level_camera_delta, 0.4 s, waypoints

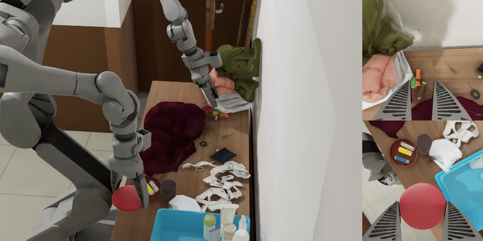R -155 1108 1126, 0 100 1, 81 0 -58, 108. L 138 1165 1740, 42 91 -4, -13 2 -99, 53. Camera 1261, 0 59 81, 100 0 0

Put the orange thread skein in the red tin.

R500501500500500500476 L504498516498495499502
